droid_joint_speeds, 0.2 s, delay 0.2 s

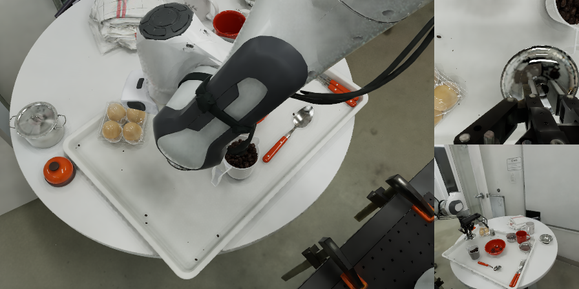R joints 10 29 6 -125 -6 154 -65, 530 158 142, -1 1 -100, -100 6 1, 15. Camera 223 331 828, 35 -29 -89, -64 -77 0

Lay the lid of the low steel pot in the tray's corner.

[0.19, -0.03, 0.02, -0.22, -0.09, 0.22, 0.20, 1.00]
